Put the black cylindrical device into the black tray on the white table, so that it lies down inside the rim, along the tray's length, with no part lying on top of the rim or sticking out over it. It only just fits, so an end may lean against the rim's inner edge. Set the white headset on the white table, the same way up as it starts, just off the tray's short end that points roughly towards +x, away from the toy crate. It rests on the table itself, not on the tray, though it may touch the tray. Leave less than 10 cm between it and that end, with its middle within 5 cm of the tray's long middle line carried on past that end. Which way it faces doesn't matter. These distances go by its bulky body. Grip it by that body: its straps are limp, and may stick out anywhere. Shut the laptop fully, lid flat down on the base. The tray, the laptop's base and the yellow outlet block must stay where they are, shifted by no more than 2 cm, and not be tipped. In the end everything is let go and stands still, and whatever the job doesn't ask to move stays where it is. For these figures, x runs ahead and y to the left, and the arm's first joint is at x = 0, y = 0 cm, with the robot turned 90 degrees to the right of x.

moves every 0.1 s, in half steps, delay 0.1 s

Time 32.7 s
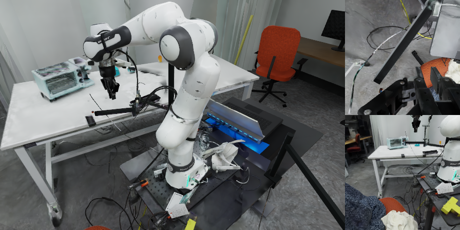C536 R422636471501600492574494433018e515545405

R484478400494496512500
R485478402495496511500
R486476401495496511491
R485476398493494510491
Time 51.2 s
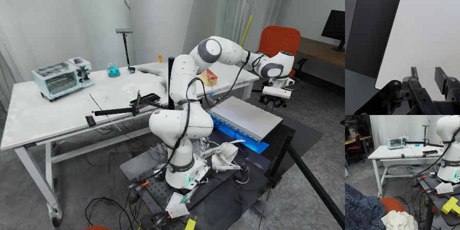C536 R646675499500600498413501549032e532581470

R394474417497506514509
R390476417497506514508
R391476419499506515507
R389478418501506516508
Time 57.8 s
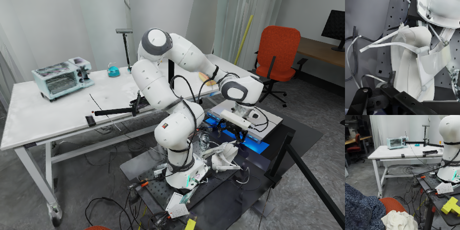C536 R569684437473595483424489564087e479568456

R482582486499506497500
R484574483500506496500e528500515
R488566485502506496500e528502515
R491548487
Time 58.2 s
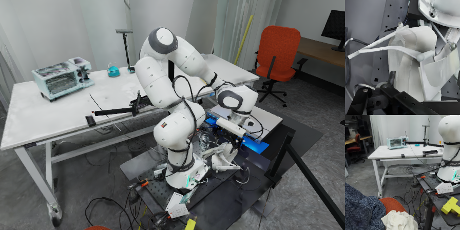C536 R565696436472594483425490566087e484568458

R492544485
R494542486
R494542486
R495534484
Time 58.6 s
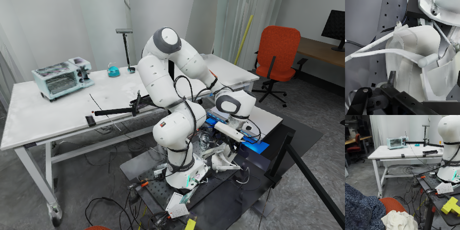C536 R564700435472594483426490566087e486568459

R495530484
R497528485e504510513
R497530485e503512515
R496530482
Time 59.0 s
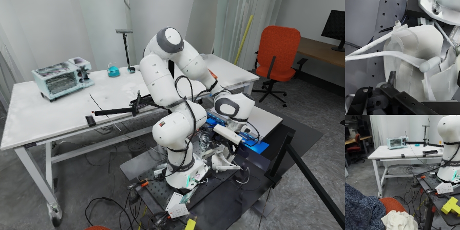C536 R563704435472594484426489566087e489568460

R497530480
R497526480
R498520481
R500514482
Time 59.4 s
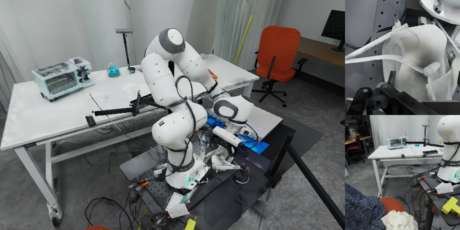C536 R563706435471594484426489566087e490569462

R502512483498500495500
R502510483498500495500
R500508482
R500504487
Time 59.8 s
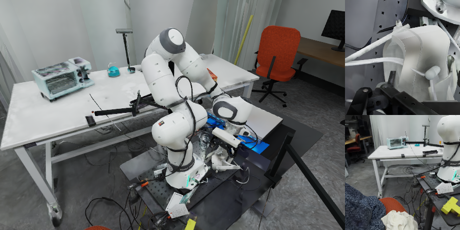C536 R562708434473595484426490566087e490569462

R502502492
R504500497
hold
hold
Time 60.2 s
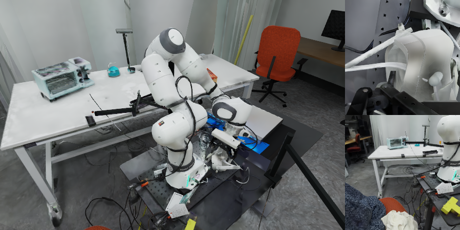C536 R562708433473595483426491566087e490569462

hold
hold
hold
hold
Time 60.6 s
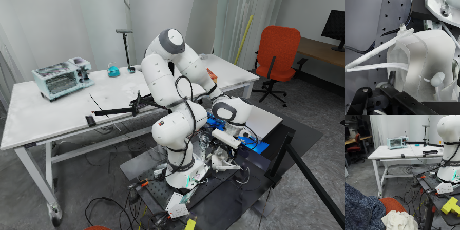C536 R563708432474595483426492566087e490570462

hold
R501500503502500501460
R499500502500500500460
R499500502500500500460
R497500501500500500460
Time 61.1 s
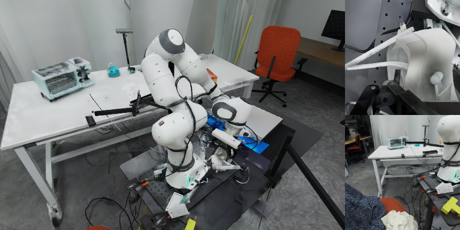C536 R563708433474595483425491566073e490570462

R497500501500500500460
R497500501500500500460
R497500501500500500460
hold
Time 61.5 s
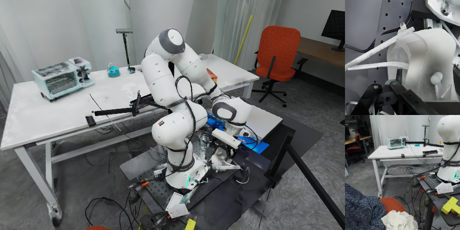C536 R563708433474595483425491566070e489570462

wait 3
R503486504
R506472505
R514438512
R525410513
R535382511
R538368508
